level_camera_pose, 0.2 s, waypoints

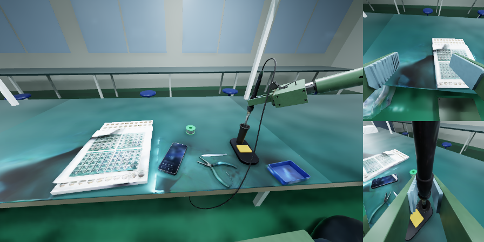R 288 177 448, -65 50 57, 66 0 75, 20. L -507 121 227, -10 63 77, 99 0 13, 86. Base. Head -6 30. Camera 387, 0 52 86, 100 0 0
R572544362435550557566500575020 L373530307490563577599500513086 B500500500 E500500

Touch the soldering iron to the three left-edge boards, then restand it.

R572547362435550557566500575000 L373530307490563577599500513085
